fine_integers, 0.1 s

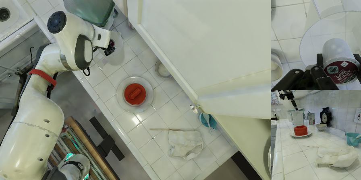R 584 359 225, 34 -8 -94, 18 98 -2, 43. Camera 485 52 1015, 7 8 -99, 77 -63 0
58357,35878,22506,2488,27761,-707,4308

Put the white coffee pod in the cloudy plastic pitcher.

58852,36937,21882,2363,27826,-426,330
